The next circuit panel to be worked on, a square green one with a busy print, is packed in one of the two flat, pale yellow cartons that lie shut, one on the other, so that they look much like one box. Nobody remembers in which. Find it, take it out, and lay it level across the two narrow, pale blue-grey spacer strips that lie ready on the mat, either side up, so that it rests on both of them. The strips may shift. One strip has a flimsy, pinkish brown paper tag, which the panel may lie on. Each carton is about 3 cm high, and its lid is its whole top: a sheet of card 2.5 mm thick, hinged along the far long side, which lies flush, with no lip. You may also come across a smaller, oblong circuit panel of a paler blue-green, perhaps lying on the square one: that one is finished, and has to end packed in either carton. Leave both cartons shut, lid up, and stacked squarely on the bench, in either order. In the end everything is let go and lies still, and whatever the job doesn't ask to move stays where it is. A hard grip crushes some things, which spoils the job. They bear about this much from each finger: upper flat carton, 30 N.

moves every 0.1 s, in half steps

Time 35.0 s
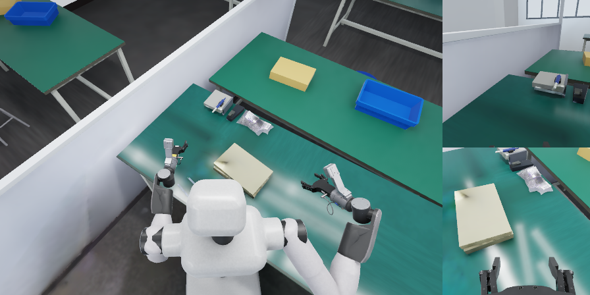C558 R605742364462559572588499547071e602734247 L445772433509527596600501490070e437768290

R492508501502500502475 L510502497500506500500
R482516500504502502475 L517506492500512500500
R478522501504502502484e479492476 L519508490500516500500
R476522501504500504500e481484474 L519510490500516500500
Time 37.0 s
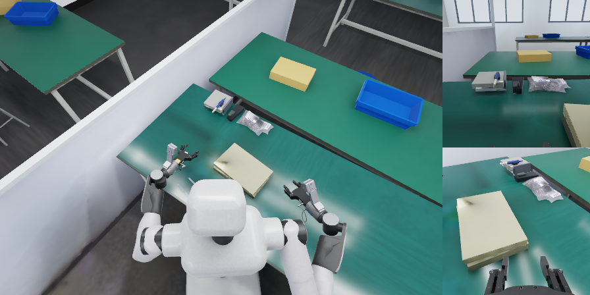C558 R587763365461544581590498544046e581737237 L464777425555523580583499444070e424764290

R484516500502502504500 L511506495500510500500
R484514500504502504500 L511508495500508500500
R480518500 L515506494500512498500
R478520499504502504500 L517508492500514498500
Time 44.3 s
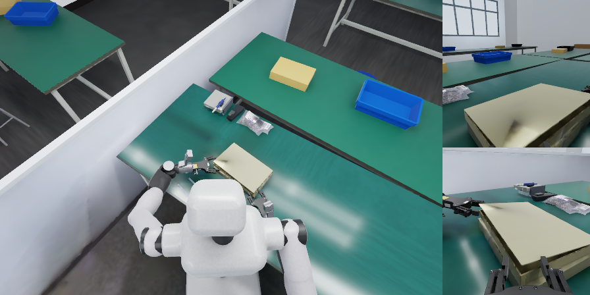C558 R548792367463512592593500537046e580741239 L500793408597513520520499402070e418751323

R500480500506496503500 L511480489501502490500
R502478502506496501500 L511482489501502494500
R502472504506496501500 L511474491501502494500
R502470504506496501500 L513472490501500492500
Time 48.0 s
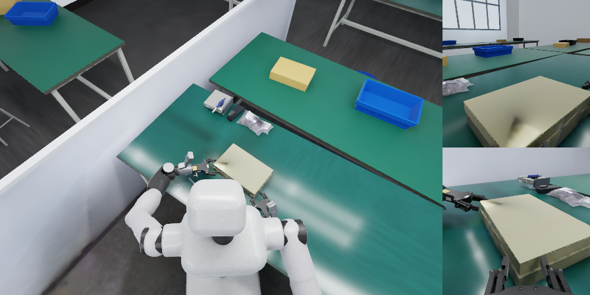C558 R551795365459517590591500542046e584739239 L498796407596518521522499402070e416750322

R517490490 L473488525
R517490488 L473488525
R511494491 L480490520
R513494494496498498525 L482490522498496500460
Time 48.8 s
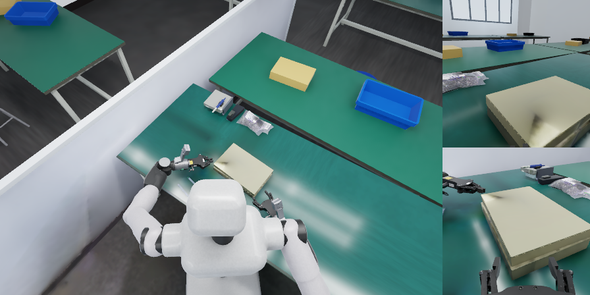C558 R556793363454529584588504547070e592733239 L492794415593524529532492405005e414748323

R510492521473482491500e553490526 L512496517480476514490
R508494521473482491500e550496531 L514498513480478514500
R506490517485490496500 L509496509489488507500
R506490517489490495500 L507496509491490505500
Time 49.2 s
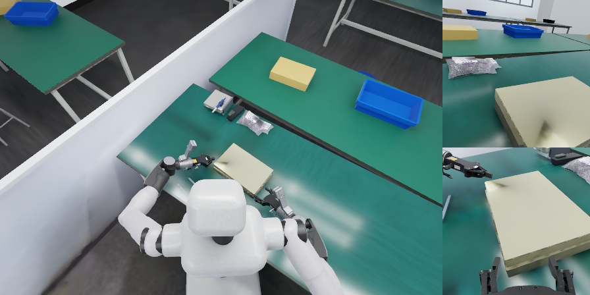C558 R557792366448543574584508554070e600732243 L495794417587534536543485411000e410747320

R508498513481488494500 L504500518485482510500
R508492519483488494500 L508494515487484510500
R506492517485490494500 L508494513489486507500
R506496515485490494500 L506496513489486507500
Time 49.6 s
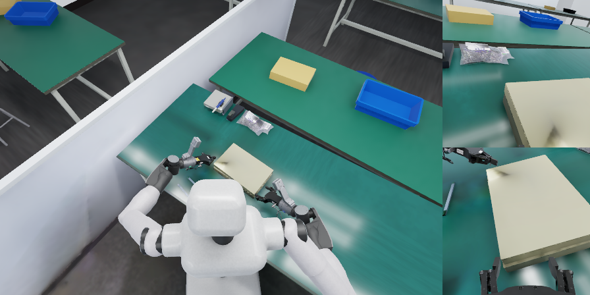C558 R558793368445555563580514559070e607732250 L496795420579545541554479418000e410747320

R506494515487490495500 L510492513491488505500
R506494515490492497500 L508492513493488505500
R508496513489494495500 L506494513493488505500
R508498513489494495500 L505494511493490505500
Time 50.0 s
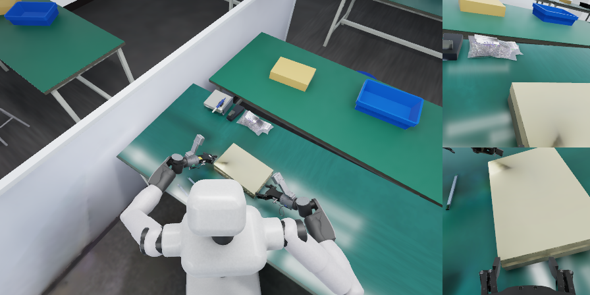C558 R558793370442563552576518562070e613732258 L498795421573552544562475426000e412747321

R508496513492494497500 L503494512493492505500
R507498511492494497500 L503492512494492503500
R507498509492496497500 L503492512496492502500
R505498509494496497500 L503496510496492502500
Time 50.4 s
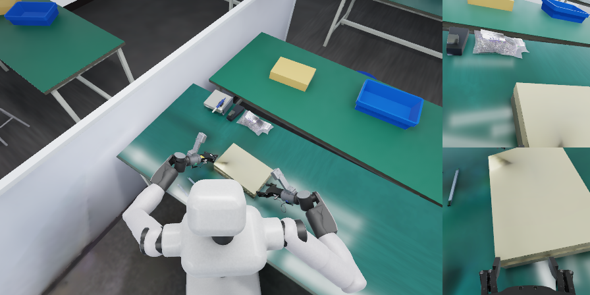C558 R559792371441567546574521564070e617732264 L499795423569556545567474430000e414748322

R503500508 L501496508496494502500
R503500508494496499500 L501496508496494502500
R505500506492496499500 L501496510496494502500
R505498509494496497500 L503494510496494502500
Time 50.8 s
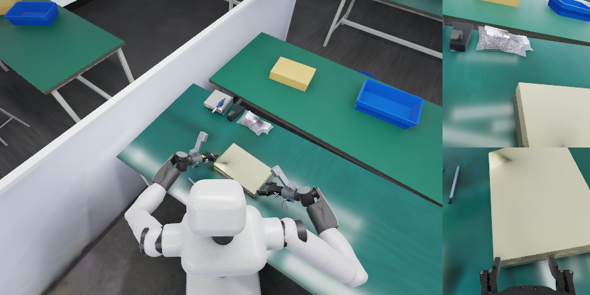C558 R559792372441570541572523565070e620731269 L500795423566559546570473434000e415749323

R503500506494496499500 L501494510494494505500
R503500508494496499500 L501494510494494503500
R505502507492496497500 L501492512496492502500
R505500507492496497500 L501496512496492502500
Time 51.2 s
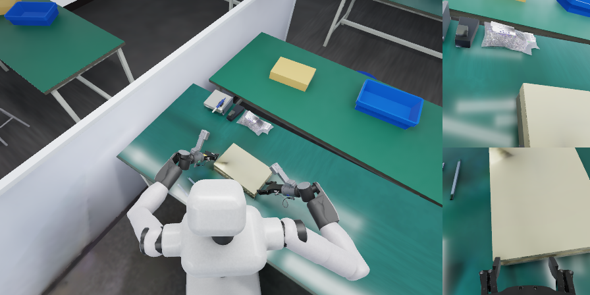C558 R560792373441572535570526566070e622730273 L500795424563563546573472438000e418749324

R505498507494496499500 L503496510496494502500
R505498506 L499498508496494502500
R504500504 L497496508
L496496504
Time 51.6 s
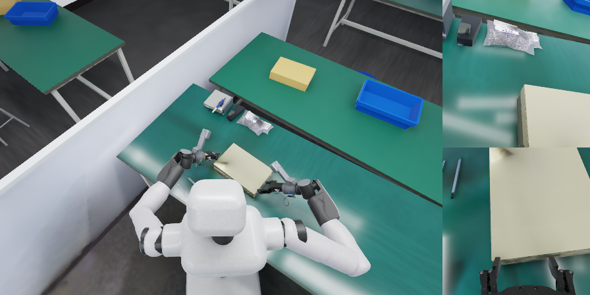C558 R560792373440573533569527567070e623729276 L501795425561565546575472440000e419750325

L496498504
L496498504
L494498505
L496498502
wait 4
R498510502 L502508500
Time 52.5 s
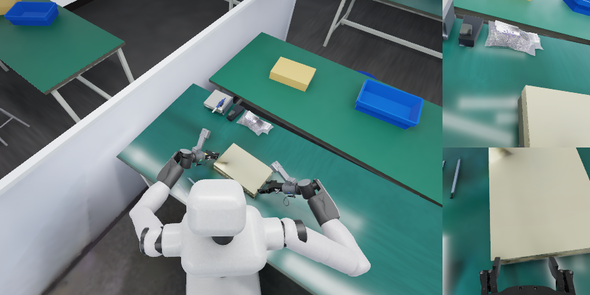C558 R560792374440573533570527567070e623730276 L501794426561564547576472441000e419750325

R496516502498502498500 L504516500
R498518502 L506522499500502500500
R498516502 L506522497
R500516504 L504518498
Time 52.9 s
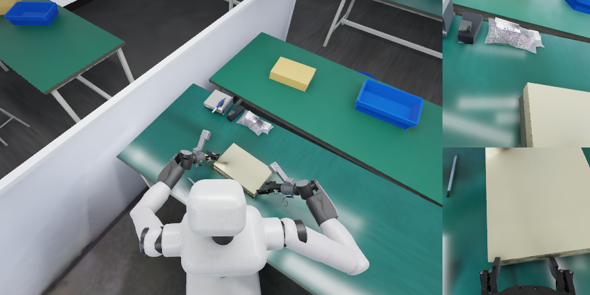C558 R560796374441574532570528566070e623730277 L501798426561564547575472440000e420750325

R500512502 L506512497
R496506504 L509508495
R493502507 L511506491
R493502509 L511504491
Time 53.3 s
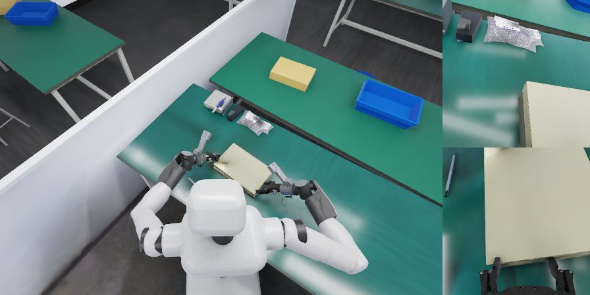C558 R559797374441574532570527566070e623731278 L502799425561564547575472440000e421751325

R495500507 L509502493
R495500507 L509502493
R495500507 L507502493
R494500505 L509502491
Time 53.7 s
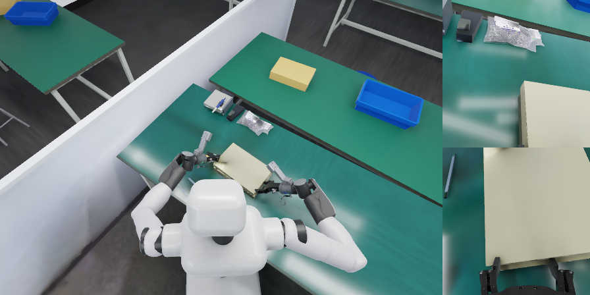C558 R558797375441574532570527566071e623732279 L502799425560565547576473441000e421751325

R496496504 L511498491
R498494502 L511496491
R498484502 L511486491
R498474502 L511476491
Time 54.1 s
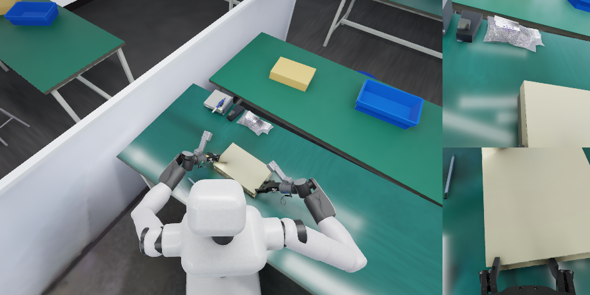C558 R558796375442575532571528565071e623732280 L502798425560565547576473441000e421751325

R496478502 L511480495
R496488502 L511488495
R494494501 L511496493
R494494501 L511496495
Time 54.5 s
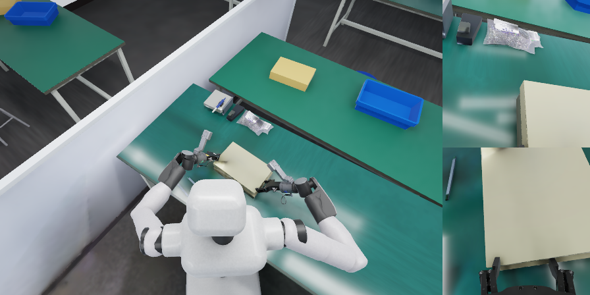C558 R558794376442575532571527565071e623732279 L502796425560565547576473441000e420751325

R494494501 L509498495
R494494501 L509498493
R496494500 L509498493
R496496500 L509498495
R496496500 L509498495
R496496500 L509500495
R496496500 L509500495
R496496500 L509498495
R496498500 L509500495
R496498500 L509500495
R496496500 L509498495
R496496500 L509498493
R496498500 L509500493
R496498500 L509500495
R496496500 L507500495
R489496505 L496500496
R479498510500496502500 L484500498
R471496513 L476500501498498500500
R474496515502496502500 L478498501
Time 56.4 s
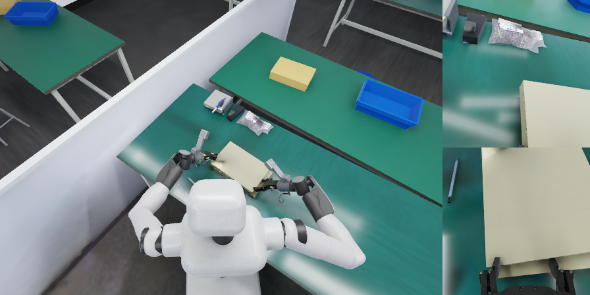C558 R555794377441574531569527567071e623733283 L498796425559565548577473442000e418750324

R474496515502494500500 L478498501500496498500
R476498515 L478500499
R476496517502496500500 L478500499500498498500
R478496515 L482498498
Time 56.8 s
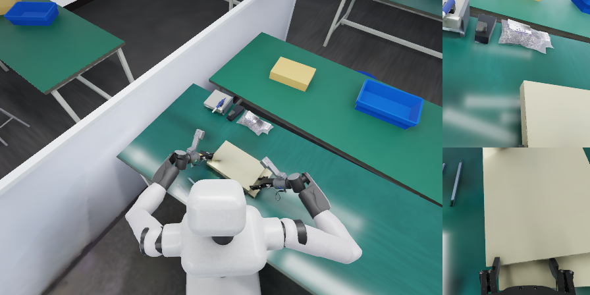C558 R550794380440575529567527569071e622735287 L492796426558565549578473444000e416749322

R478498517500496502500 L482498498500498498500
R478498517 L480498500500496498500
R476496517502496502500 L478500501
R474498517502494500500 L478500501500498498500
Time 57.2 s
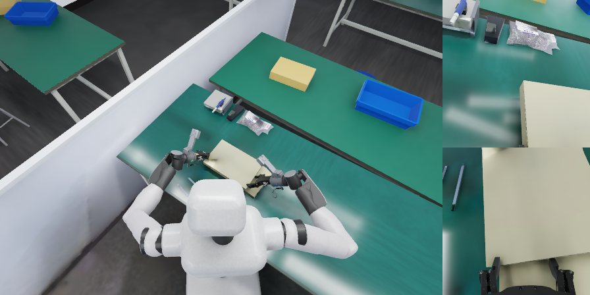C558 R546794382439575528566527571071e621738292 L486796427557565551580473446000e413749321

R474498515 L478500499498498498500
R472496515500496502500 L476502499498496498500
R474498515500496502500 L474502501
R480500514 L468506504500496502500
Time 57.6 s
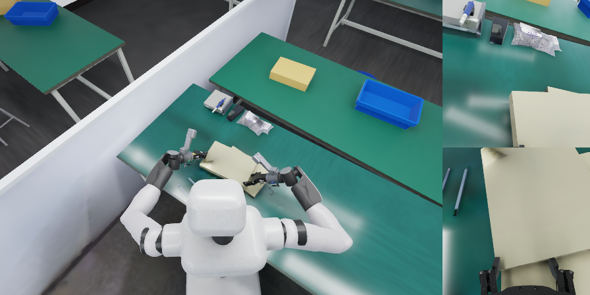C558 R541794385439574526564527572071e619740296 L483795427557564552580471447000e412748320

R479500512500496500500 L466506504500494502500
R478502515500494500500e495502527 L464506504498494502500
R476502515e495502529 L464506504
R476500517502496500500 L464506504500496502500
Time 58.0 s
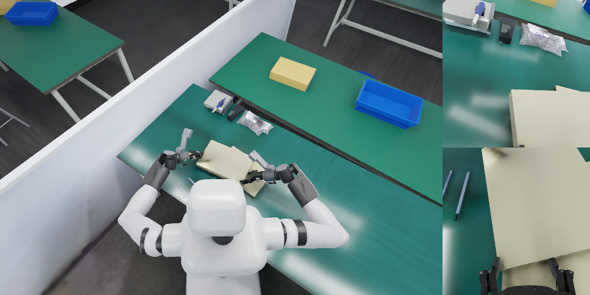C558 R537794387438574524562527574071e618741301 L478795428555564553582472449000e410747319

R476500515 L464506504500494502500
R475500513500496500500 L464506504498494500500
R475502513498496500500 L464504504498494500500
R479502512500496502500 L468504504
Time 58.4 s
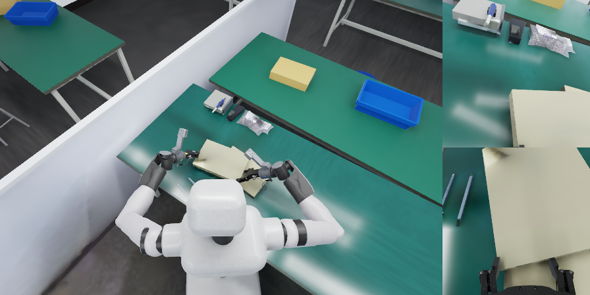C558 R532793390437574523559527576071e615744307 L471795429553564555583471453000e408746317

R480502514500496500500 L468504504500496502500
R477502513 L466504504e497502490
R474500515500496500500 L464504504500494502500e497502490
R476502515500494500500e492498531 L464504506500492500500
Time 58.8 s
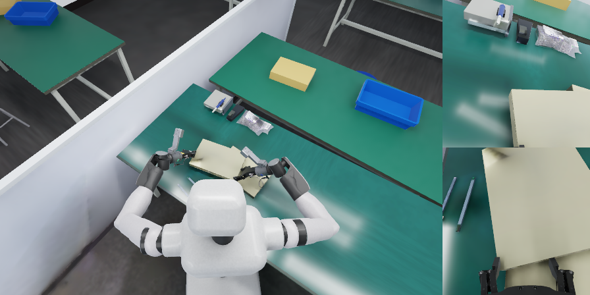C558 R527793393436574521557527578071e612745311 L465795430552564557585472455000e407746316

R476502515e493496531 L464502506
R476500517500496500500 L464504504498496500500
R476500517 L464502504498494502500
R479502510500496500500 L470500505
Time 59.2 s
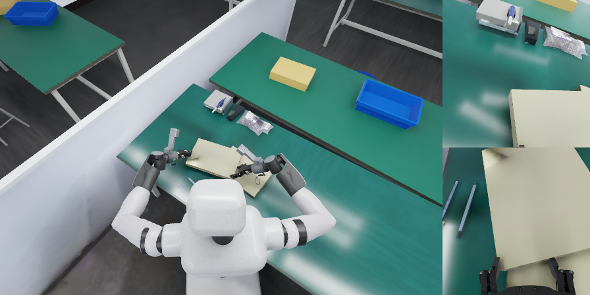C558 R523793396436574519555527579071e610745317 L460796431550565558586472457000e405745315

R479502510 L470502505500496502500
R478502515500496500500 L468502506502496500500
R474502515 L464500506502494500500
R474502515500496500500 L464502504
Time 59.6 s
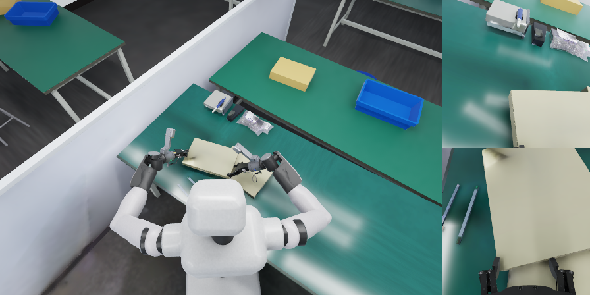C558 R518793398435574518553527581071e607746321 L454796432548564559587472459000e404744314

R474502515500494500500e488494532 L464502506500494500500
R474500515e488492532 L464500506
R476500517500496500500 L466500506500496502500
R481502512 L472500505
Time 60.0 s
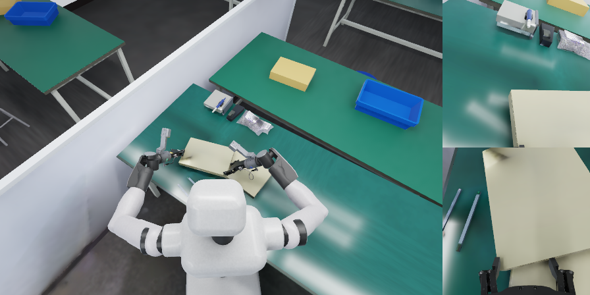C558 R514793401434574516550527582071e605745326 L449796432547565560588472462000e402744313

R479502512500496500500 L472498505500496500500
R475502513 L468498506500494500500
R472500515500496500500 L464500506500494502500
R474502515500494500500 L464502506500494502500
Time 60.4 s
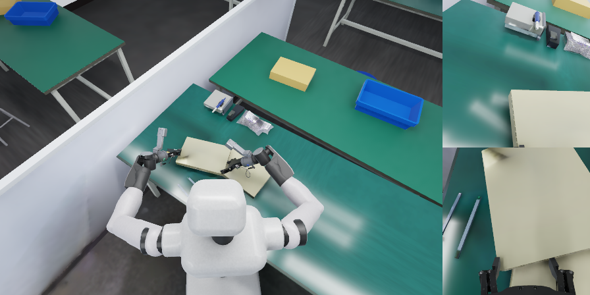C558 R509794404434574514548527583071e601745331 L443796433545565562589472465000e401743313

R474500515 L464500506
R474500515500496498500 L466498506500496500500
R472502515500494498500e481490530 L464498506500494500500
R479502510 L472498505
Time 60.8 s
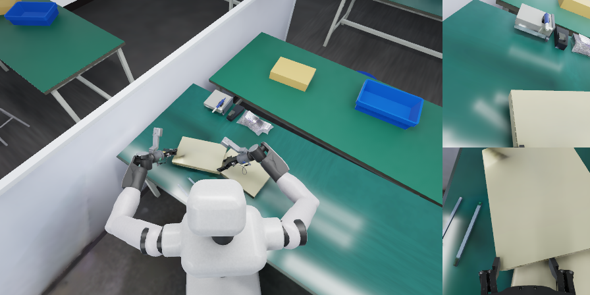C558 R504793406434574511545527585071e597744336 L437796434543565563590472467000e400742313

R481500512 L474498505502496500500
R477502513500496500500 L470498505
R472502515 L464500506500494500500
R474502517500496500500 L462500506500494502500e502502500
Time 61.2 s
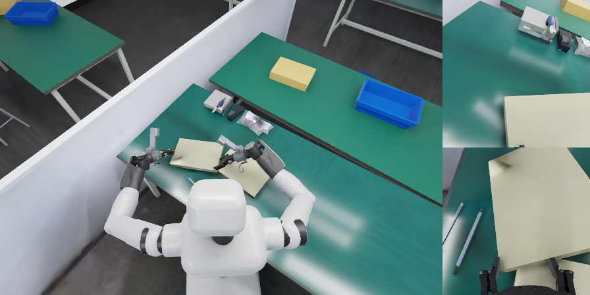C558 R499793409433574510542527586071e593744340 L433796435543564564590471469000e400741312

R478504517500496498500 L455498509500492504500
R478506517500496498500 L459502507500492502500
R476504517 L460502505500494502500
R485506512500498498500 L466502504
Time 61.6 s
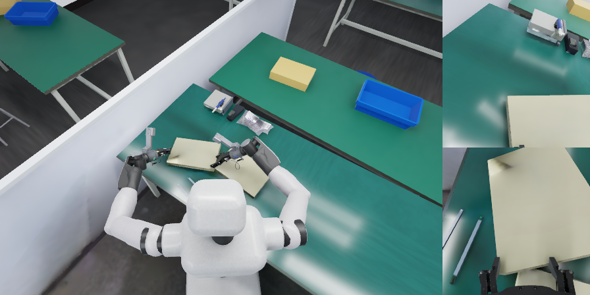C558 R494793412433573508540527587071e588742344 L428796435541564565591471472000e400741312

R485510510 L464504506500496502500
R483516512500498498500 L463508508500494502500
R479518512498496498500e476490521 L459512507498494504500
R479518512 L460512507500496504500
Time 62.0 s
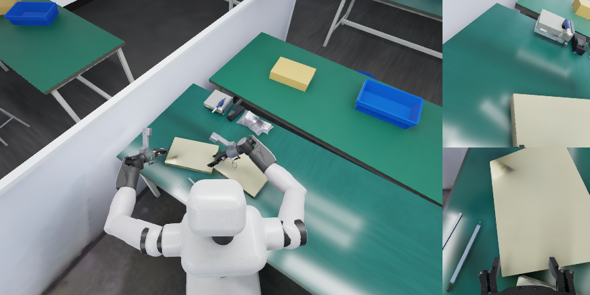C558 R489795414432573506538528588071e584741347 L423797436539564566592471474000e399741313

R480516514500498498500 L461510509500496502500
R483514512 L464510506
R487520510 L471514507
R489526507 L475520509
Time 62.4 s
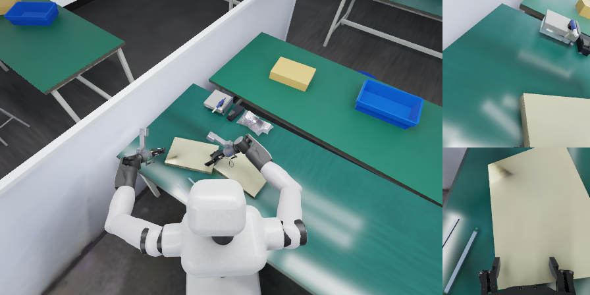C558 R486796416432573506537527589071e580741349 L418799437539564566592471474000e400740314

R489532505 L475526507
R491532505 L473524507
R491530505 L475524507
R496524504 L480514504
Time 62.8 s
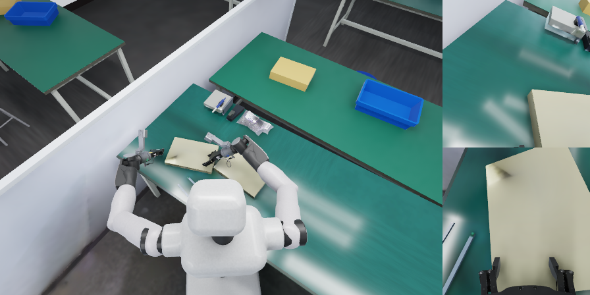C558 R482800417431572506537527589071e576741350 L415804439539564566592471475000e401740317

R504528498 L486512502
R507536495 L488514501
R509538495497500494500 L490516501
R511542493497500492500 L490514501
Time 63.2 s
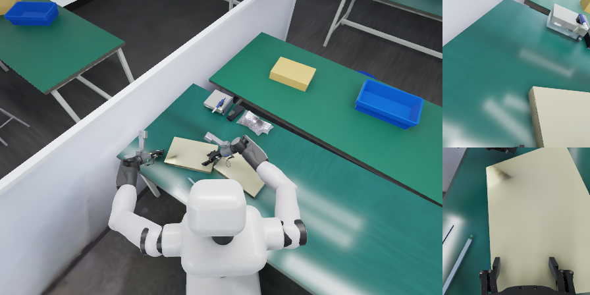C558 R481800418430571506536527589070e575741350 L415807439539564566592471475000e402741318

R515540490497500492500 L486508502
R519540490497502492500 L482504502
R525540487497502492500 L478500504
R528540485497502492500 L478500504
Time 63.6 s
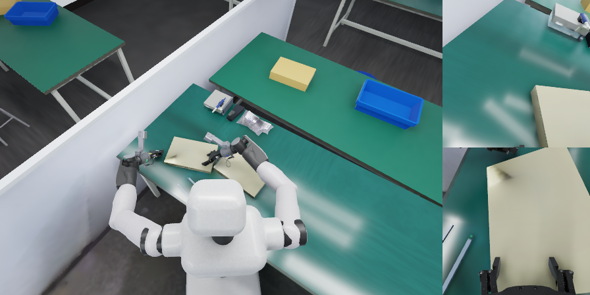C558 R481800418430571507535526590070e575741350 L413807439539564566592471475000e403740319

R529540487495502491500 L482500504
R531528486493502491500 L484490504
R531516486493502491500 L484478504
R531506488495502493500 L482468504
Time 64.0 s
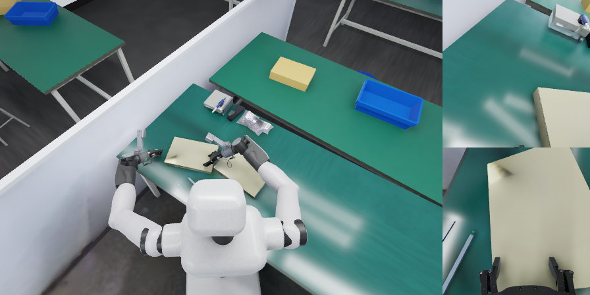C558 R483800417431572506536527590070e577741350 L413806439539565566592471475000e402740319

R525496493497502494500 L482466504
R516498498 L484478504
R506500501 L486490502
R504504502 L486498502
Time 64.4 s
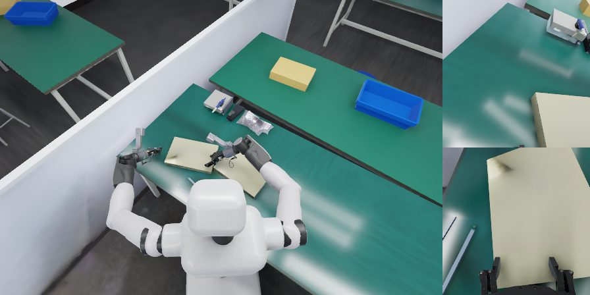C558 R486799416432574505536527589070e579741349 L412802440539564566592471474000e401738318

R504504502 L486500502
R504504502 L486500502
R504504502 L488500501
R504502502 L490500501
